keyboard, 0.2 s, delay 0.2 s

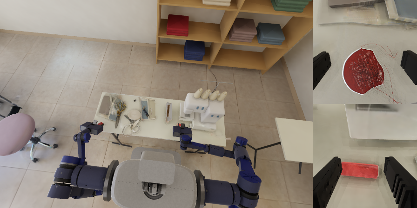R 244 1264 426, 10 62 78, 99 0 -13, 40. L -470 1265 433, 19 76 62, 96 -1 -27, 68. Camera 1312, 2 90 44, 100 -2 0

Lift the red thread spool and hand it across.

R> f5 w3 e1 z28 L> x1
